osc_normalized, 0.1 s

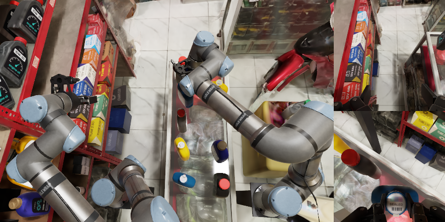R 529 34 230, -20 27 -94, 82 57 -1, 38. L 370 444 435, 49 0 -87, 2 -100 1, 88. Camera 20 2 1246, 34 11 -93, 5 -99 -10

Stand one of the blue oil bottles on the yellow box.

[-0.083, -0.073, 0.075, 0.004, -0.003, -0.110, 1.00, 0.000, 0.000, 0.000, 0.000, 0.000, 0.000, -1.00]
